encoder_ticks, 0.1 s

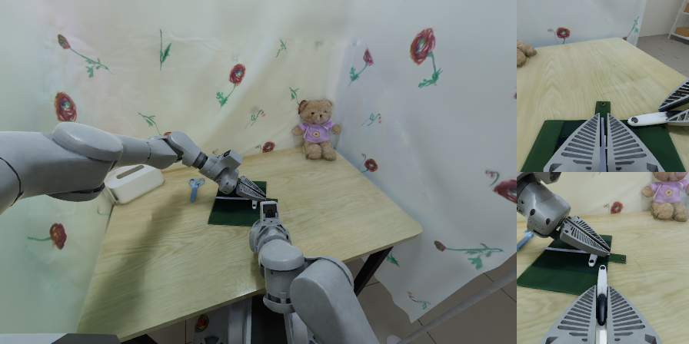R joints -91 -1 -37 -135 17 -59 -46, 306 3 31, 78 6 -62, 8 -100 1, 16. L joints -6 24 126 -37 -76 -25 -65, 424 10 29, -7 -79 -62, -100 9 0, 8. Base. Camera -112 24 578, 78 -1 -63, -1 -100 -1
1013,2037,1633,513,2242,1373,1522,16,1979,2321,3485,1631,1186,1763,1310,8,0,0,2048

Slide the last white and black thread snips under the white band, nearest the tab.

1017,2043,1628,524,2239,1378,1521,0,1979,2321,3485,1631,1186,1763,1310,0,0,0,2048
